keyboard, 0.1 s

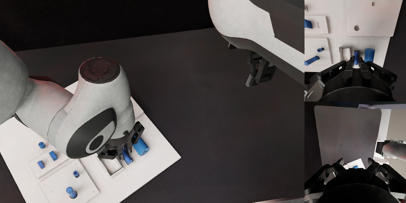R 173 482 381, 1 100 2, 23 2 -97, 85. L -76 755 309, 4 100 -5, 80 0 60, 13. Camera 797, 0 85 52, 100 0 0

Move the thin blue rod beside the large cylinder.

L> a1 w1 x13
